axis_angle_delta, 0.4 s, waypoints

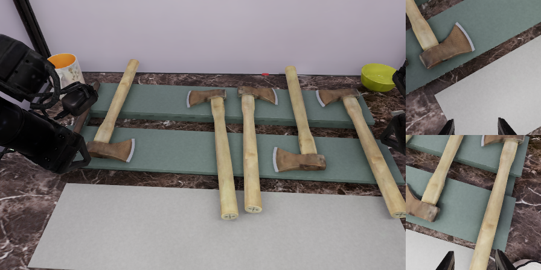R 294 -307 167, 59 14 -79, 27 -96 3, 43. L 226 276 163, 42 -22 -88, -48 -88 -1, 42. Camera -120 30 562, 71 4 -70, 5 -100 -1

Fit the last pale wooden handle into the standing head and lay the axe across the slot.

right position: -5.4 0.2 -0.3; rotation: -0.08 0.87 0.49 10.5; gripper: 4.4
left position: 0.0 0.0 0.0; rotation: -0.50 -0.87 0.02 0.1; gripper: 4.2
